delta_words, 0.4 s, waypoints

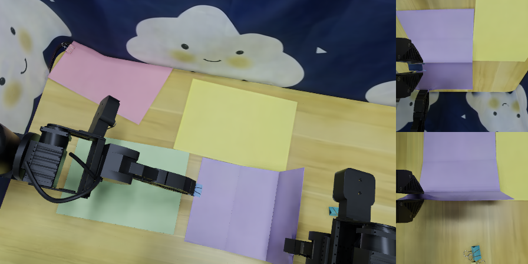R 192 651 -40, -13 99 2, 96 13 -23, 9. L -23 600 73, 80 57 -18, 56 -82 -13, 16. Camera 793, 0 96 29, 100 0 0

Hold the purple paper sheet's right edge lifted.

R left 48 up 26 away 12 tipaway 1 tipleft 3 close 9 L right 3 down 1 near 1 tipleft 1 close 1
